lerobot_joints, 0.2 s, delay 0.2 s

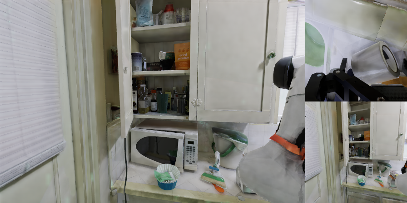R joints -86 24 7 -139 18 183 -70, 78 -556 26, 6 -33 -94, 49 83 -25, 84. Camera -78 423 561, 85 -52 -11, -52 -85 0
{"j1.pos": -86.1, "j2.pos": 24.0, "j3.pos": 7.1, "j4.pos": -139.2, "j5.pos": 18.1, "j6.pos": 182.7, "j7.pos": -69.8, "grip.pos": 99}

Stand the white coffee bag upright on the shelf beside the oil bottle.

{"j1.pos": -82.5, "j2.pos": 11.4, "j3.pos": 2.0, "j4.pos": -143.1, "j5.pos": 15.5, "j6.pos": 173.9, "j7.pos": -67.0, "grip.pos": 100}
